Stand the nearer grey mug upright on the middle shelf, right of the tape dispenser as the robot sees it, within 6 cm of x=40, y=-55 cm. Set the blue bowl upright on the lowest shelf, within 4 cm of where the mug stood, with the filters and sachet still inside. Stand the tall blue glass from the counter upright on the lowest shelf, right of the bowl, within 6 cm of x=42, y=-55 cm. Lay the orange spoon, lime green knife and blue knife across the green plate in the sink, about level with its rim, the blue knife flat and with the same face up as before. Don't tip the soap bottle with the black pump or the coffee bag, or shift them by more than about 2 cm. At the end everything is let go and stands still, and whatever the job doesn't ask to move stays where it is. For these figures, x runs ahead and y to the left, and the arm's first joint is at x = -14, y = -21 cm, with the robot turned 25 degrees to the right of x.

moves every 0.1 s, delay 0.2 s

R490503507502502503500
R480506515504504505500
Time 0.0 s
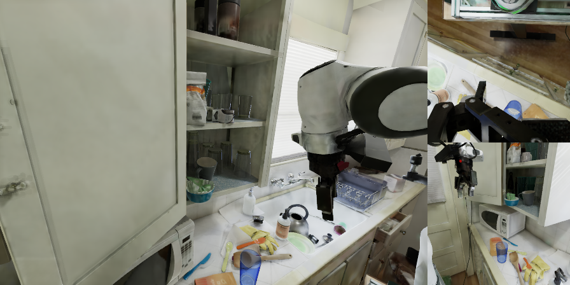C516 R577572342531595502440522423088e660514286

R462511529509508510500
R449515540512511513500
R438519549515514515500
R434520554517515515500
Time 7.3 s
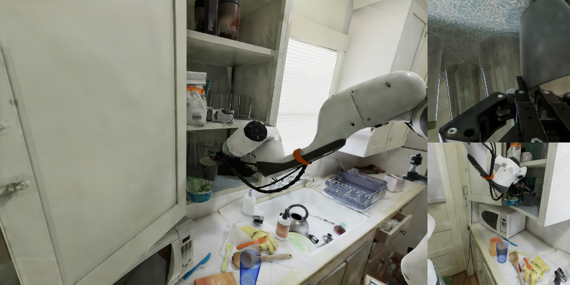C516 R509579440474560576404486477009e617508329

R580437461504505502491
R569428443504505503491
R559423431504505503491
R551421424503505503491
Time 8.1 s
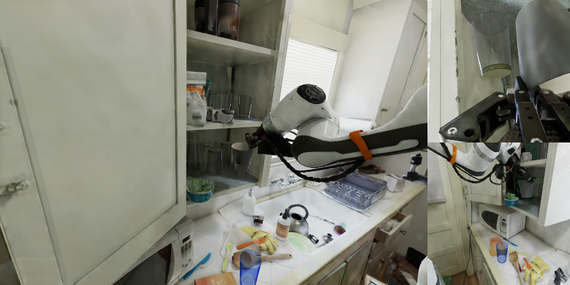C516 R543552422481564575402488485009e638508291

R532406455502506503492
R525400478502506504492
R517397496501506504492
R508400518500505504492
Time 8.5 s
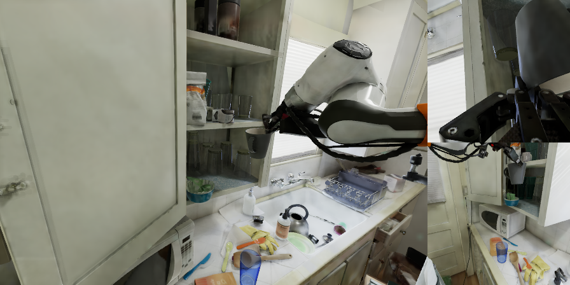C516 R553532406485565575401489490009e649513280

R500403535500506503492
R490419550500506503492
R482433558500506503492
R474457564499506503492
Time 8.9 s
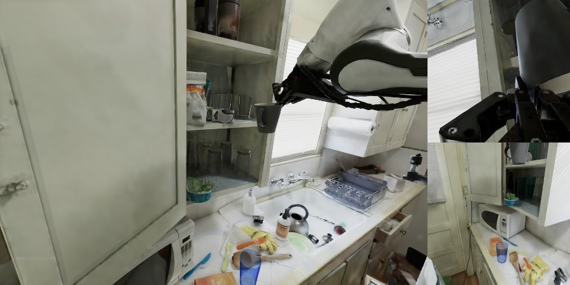C516 R558508409488566574401488494009e647511284

R469473566500506503492
R468488564501506503492
R468495561502506503492
R476497545504505503492
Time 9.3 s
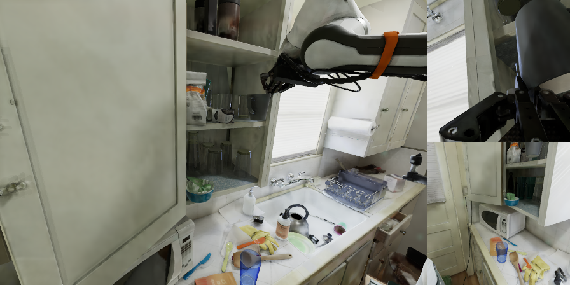C516 R552503427490570571401488498009e636506301

R482499529505505504491
R488497514505504504491
R492496504504504503491
R494495499503503503491
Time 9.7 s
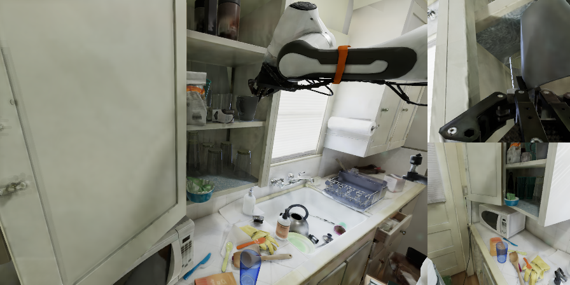C516 R546506441492570571401488500009e628504313

R495495498503503503491
R495495498503503503491
R495495498503503503491
R496495499503503502491
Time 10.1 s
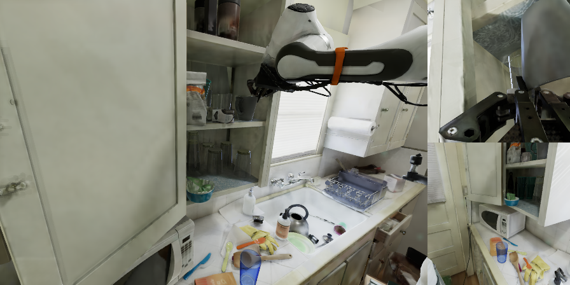C516 R545506442492570571401488501009e628505314

R497495499503502502491
R499495499
R501495500
R503495500
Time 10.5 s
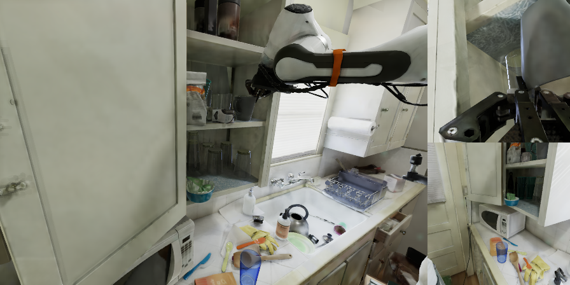C516 R544506442493569572401486503009e627505314

R504495500
R504495499
R504495499
R504495498
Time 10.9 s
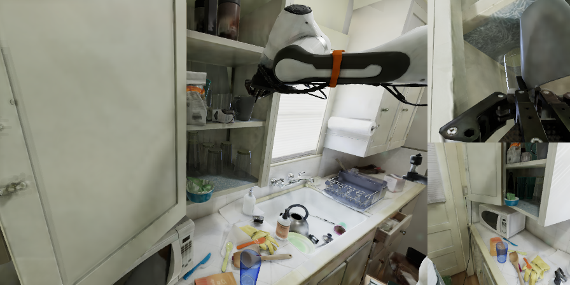C516 R543506442492568573401485503009e627505313

R504495498
R503495498
R502496498
R502497498
hold
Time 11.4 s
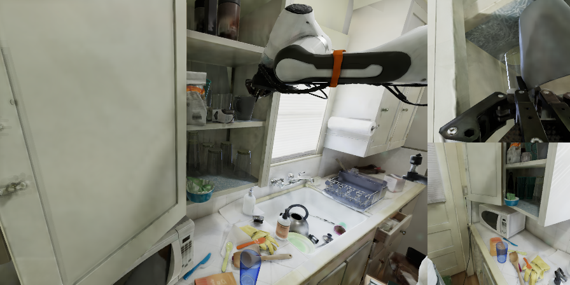C516 R544505442492568573401485503009e627505313

hold
hold
hold
hold
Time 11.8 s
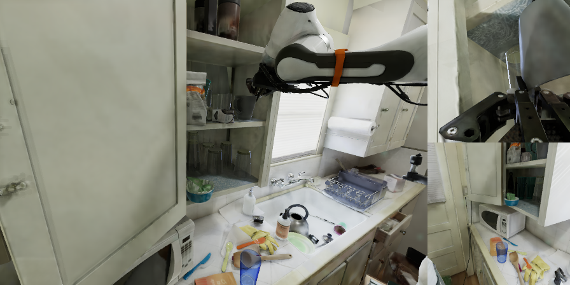C516 R544505441492567574401485503009e628505312

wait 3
R498502500
R498504500
R498504500500499500519
R498503500500499500519
R499501500500500500519
R500504499499500500510
R500505499
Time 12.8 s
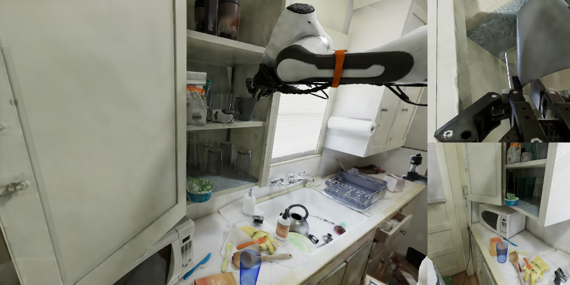C516 R544505442492567574401485503023e628505312

R499507500
R499507500
R499506500
R499504500
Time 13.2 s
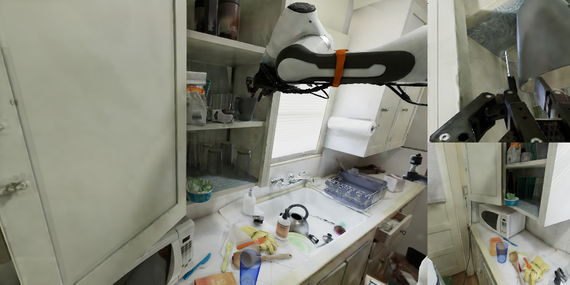C516 R544505442492567574401485503028e628505312

R499503500
R499501500
R500491488
R501481477
